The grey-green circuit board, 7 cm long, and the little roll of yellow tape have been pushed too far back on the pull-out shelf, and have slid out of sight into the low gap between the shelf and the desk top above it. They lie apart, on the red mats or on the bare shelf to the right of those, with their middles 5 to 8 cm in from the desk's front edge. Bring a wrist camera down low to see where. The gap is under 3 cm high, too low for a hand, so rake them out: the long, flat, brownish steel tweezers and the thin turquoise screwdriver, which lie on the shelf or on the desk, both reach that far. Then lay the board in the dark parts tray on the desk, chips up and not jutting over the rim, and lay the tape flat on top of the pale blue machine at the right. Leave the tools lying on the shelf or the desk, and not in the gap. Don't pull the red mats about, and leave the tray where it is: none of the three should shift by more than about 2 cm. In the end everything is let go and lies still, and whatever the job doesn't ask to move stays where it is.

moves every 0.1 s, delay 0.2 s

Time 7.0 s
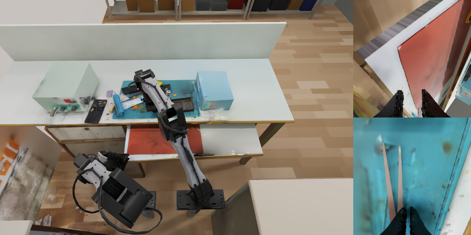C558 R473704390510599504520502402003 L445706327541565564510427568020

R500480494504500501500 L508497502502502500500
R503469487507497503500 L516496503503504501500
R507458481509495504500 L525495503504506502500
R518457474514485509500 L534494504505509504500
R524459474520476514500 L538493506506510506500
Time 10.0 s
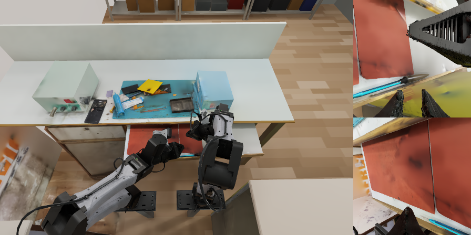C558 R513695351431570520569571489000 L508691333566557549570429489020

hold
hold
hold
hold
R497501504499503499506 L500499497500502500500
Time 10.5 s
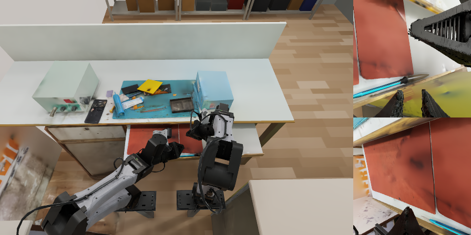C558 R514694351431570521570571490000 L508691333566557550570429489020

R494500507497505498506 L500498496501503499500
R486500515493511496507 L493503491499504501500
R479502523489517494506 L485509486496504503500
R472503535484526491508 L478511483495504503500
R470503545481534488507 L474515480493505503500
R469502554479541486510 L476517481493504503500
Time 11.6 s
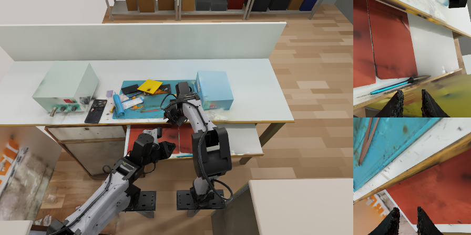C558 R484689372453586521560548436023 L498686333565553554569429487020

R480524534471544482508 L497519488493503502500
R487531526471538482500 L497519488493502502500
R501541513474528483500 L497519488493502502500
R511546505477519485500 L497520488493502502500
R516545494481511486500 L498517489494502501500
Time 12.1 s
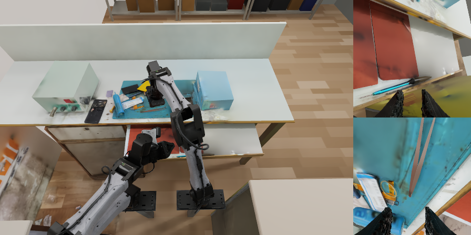C558 R468689393469594513528522407033 L497687332565554554569429487020

R515540495485507488500 L498510493496501500500
R512535495489505489500 L499502497
R511533497492504490500
R512532496493503491500
R511530497494503491500
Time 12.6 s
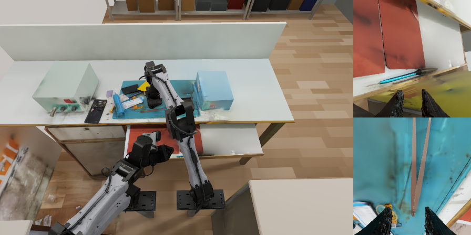C558 R468697392475597502523508403033 L496691330566557549570429490020

R511528498494503491500
R511529498494503491500
R511527498494503491500
R511525497495503492500
R511524498496503492500
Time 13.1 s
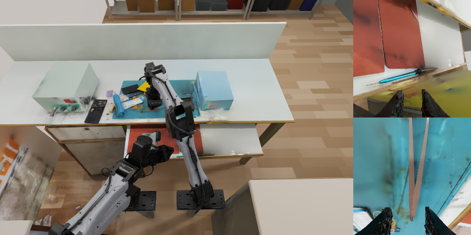C558 R468698392476597500523506403033 L496691329566557549570429490020

R511524498496503492500
R510523497496502492500
R508519497496502494500
R505512498498501496500
R502503499
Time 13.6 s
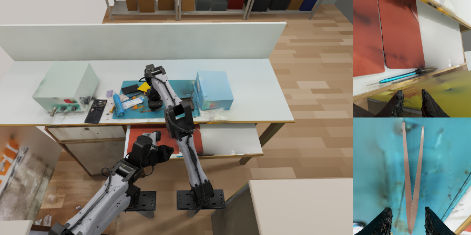C558 R471703392481598498521502402033 L496691329566557549570429490020

hold
hold
R501500499
R501501499
R501502499
R501502499
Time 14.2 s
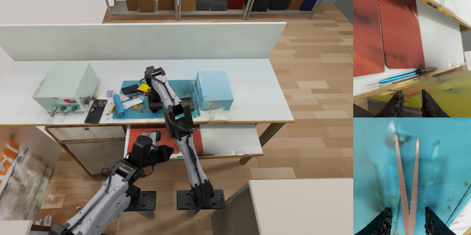C558 R471704392482598498520501402033 L496691329566557549570429490020

R501503499
R501503499
R501503500
R501503500
R501503499499499499495
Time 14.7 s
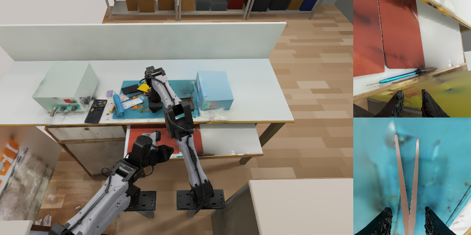C558 R471704392482598498520502402033 L496691329566557549570429490020

R501503499499499499495
R501503500499499499490
R501503501500499500490
R500503502500499500490
R499503503501499500490
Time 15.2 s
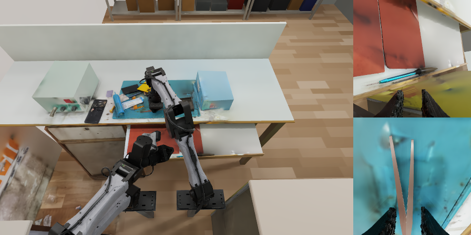C558 R472704391483598497520500402021 L496691329566557549570429490020

R498503503501500501491
R498503503501500501493
R498503503501500501494
R498503503501499501495
R498503503501499501495
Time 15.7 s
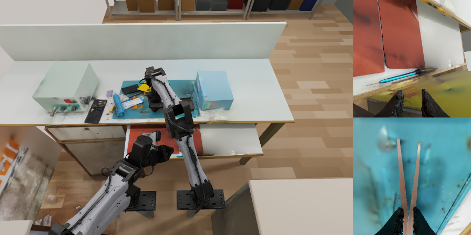C558 R472704391484599497520500402012 L496691329566557549570429490020

R498503503501500501505
R498503503
R498503502
R499503501
R499503501
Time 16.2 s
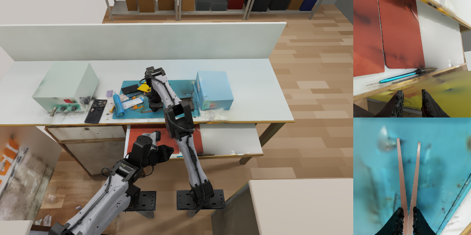C558 R472704391484599497520500402012 L496691330566557549569429490020

R499503501
R499503501
R499503501
R499503501
R499503501
R499503502
R498503501
R499501501 L502497501502501500500
R499498500 L504495502503502499500
R499491498502500501500 L502497501502501500500
R498483495503500501500 L500500500500500500500
R501472490505498502500
R504461487508497503500
R516459475512487508500
R525458468517478513500
R530458467521469519500 L500500501
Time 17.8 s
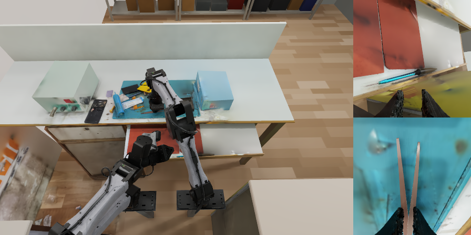C558 R474704386484599498523502403012 L497691330566557550569429490020

R531461476525465524500 L500499503501499500500
R527465481528461526500 L501497505501498500500
R523467477528458527500 L503496507502497499500
R520467475529456527500 L509494510503496498500
R520466474529455527500 L513491513504496498500
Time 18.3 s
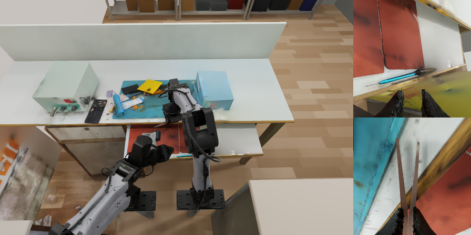C558 R494703369466594501553520417012 L496691330565557550569428490020

R521467470529455527500 L520494513503497499500
R522468466529454527500 L523495513503497499500
R519468462526457525500 L523494511503498499500
R515467461524460524500 L521492510503498499500
R506469468519467521500 L515494508502499499500
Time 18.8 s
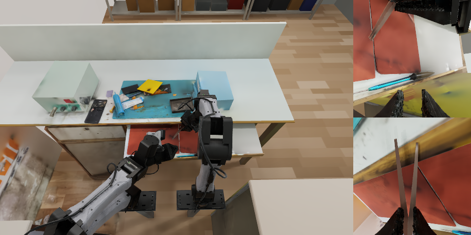C558 R511702359443582500574552456012 L503692332565557550570429491020

R499472473514475518500 L511496504501501500500
R492475483509484515500 L507496503
R490474490507491512500 L506496503
R489475495505496511500 L505496503
R490476497503499510500 L504496503
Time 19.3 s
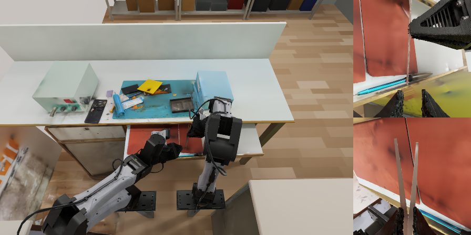C558 R516701351435575492575564488012 L506692332565558549570429491020

R491476498502501509500 L504496503
R491477499501502509500 L504496503
R492478500501502508500 L504496502
R493481501501502506500 L503497502
R495485502502501504500 L501498502
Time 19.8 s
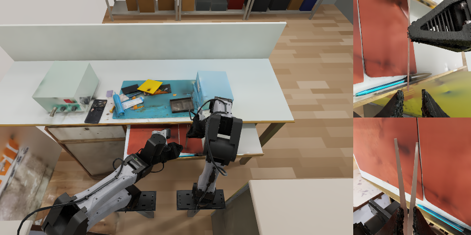C558 R514698350431572491572568489012 L507692333566558549570429490020

R497490501
R499493501
R500496501
hold
hold
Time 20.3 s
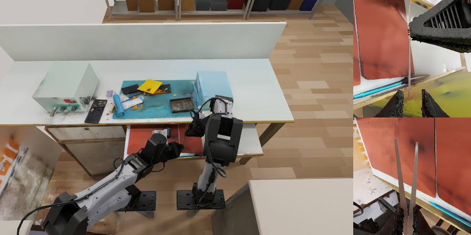C558 R513695351428569492569572489012 L507691333565557549570429490020

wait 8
L503496503502500498500
L506491506505500497500
L507495508504499497500
L507501508502498499500
L508506506
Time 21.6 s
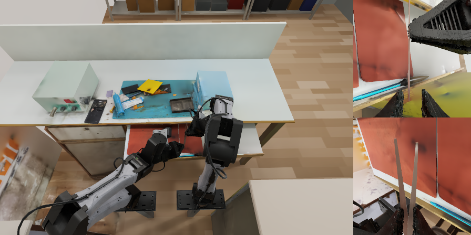C558 R513694351428569493569572490012 L508690334566555551569428488020

L508508504500499500500
L506506503500500500500
L504505501
L502504499499500500500
L501504498
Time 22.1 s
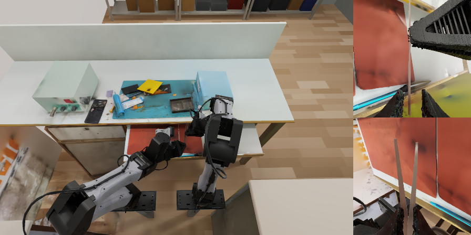C558 R513694351428569493569572490012 L510694336565557551570430489020

L500504498
L500503498
L500503498
L500503498
L500503498498500500492
L500503499498500500492
L500503499499500500489
L500502499499500500491
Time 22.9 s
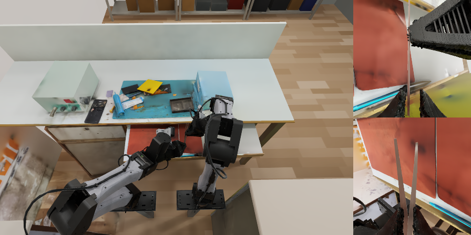C558 R513695351428569493569571490012 L511694336565557550570430489013

L500501499499500500493
L500501499
hold
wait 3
R500500500499500500522 L502497501501501499499
R500500500499500500522 L504493503503501497499
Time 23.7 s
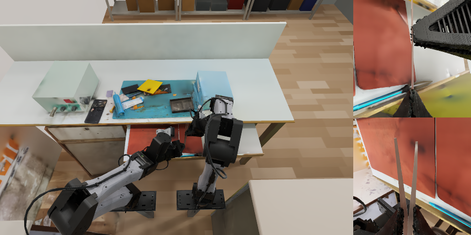C558 R513695351428569493569571490012 L510694336564558550571430490001

R503497500500500500514 L502497501501501499499
R505495501 L499502499499500501499
R512489502 L497505499499499502499
R518483503 L495506500499498503499
R528477501498500500500 L496508503500496506499
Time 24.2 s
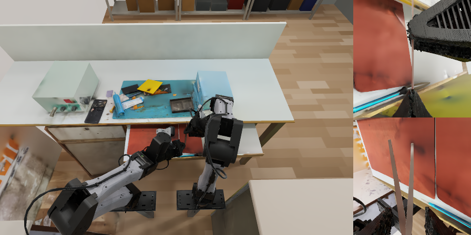C558 R514693352428570494570571491033 L511693337565556551570429489001

R534476498497500500500 L497511505500494510499
R548485493497501497510 L505516505502493518499
R558493488498503494510 L512516507504493524499
R566501484500505490516 L524517506506494532499
R570505484502505488511 L527520506507495539499
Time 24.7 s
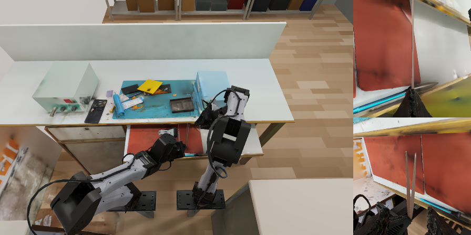C558 R532684357433574504573567490042 L515698336558564551578438489001

R572508485504505487515 L535522503508497544499
R573508488505505486510 L537522502508498547499
R549509492503501490515 L515516503507497537499
R526510497501498494510 L489511504505495526499
R509510500500495498506 L468508504504494518499
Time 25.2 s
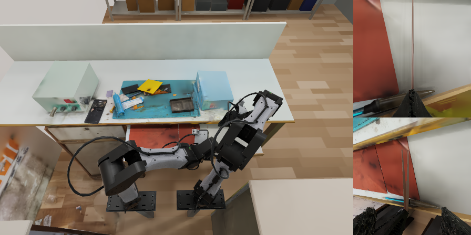C558 R561683353448583519582555482067 L541704336531579553595475481001

R503509502500495500500 L469506505503494514499
R503508502500496500500 L476504505502496511499
R502507502500497500500 L479504504502496510499
R501506502 L483503503501497508499
R501504502 L488502502501498506499
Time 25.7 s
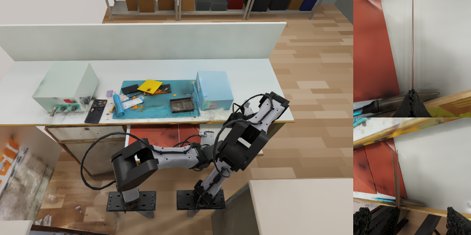C558 R562685352449584518583554484072 L536705336521580556598486484001

R501502501 L493501501500499503499
L497500501
hold
hold
L502499499
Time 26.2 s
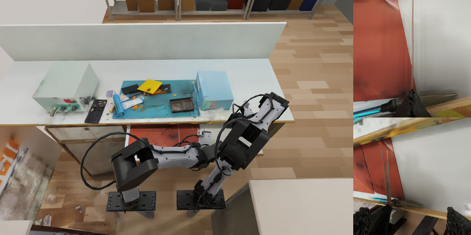C558 R563686353449584518583554486072 L533706337515581557599492486001

L502499499
L502499499
L502499499
L502499499
L502499499
L502499499
R503500500500500499516 L506498500500501498499
R507500500500501499516 L509496501501502497499
R517500499501502497509 L511498500500507499499
R527501498503504495500 L512499499500511500499
R540501496504506492500 L520501500501518502499
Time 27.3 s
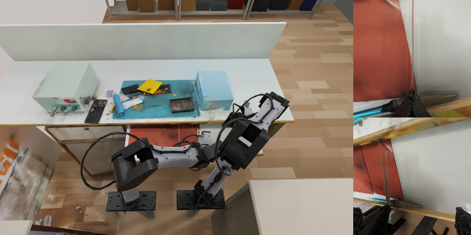C558 R564685353450585518584553486088 L533706337515581557599492485001

R553502494506508490500 L526503501501525502499
R559502494506508488500 L531505504501529503499
R560503494507507487500 L533509506500532504499
R552503496506506489500 L531513507500527504499
R546502496505505490500 L528514507499522502499
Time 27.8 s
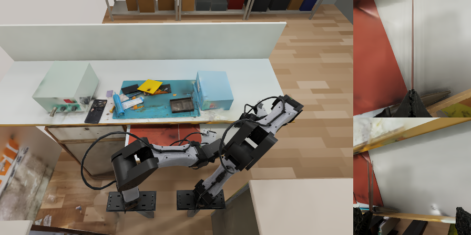C558 R582686353462588528588544481088 L538706338523581553593498463001

R534502498504504492500 L522513506499514500499
R525501498503502494500 L518513507499508499499
R515501498502501496500 L514511505499504498499
R511500498502501497500 L512510504499503498499
R508501497 L510507502498502498499
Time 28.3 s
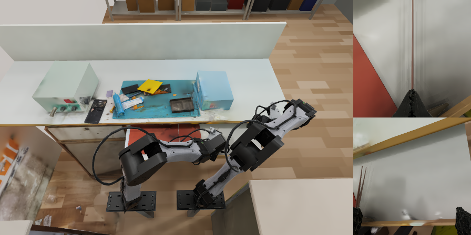C558 R593686353470589534590538479088 L541710341526583549587502451001

R507501497 L509506502498502498499
R506501497 L509505503498501498499
R506501496 L507506503498500499499
R505501497 L509507506498498499499
R502501498 L509508508498497499499
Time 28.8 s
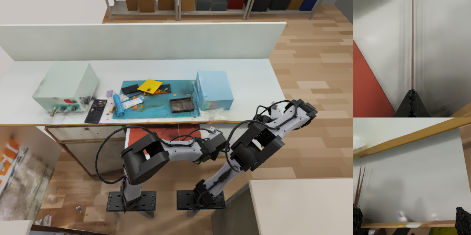C558 R595686353472589535591537479088 L542711342526583550587502451001

L509509513498494500499
L509510516499492501499
R498501499 L510511521499490502499
R498501499 L510510526500488502499
R498500499 L510511529500486503499
